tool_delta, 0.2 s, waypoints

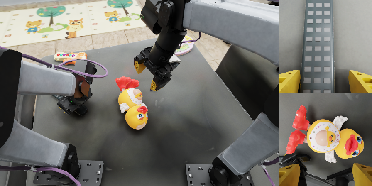R 34 379 329, -30 95 -1, 61 18 -77, 62. L -258 531 335, -49 80 34, 56 -1 83, 56. Camera 551, 2 81 58, 100 -2 0

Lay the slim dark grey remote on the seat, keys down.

R500500500500500500501 L491492503501499502499
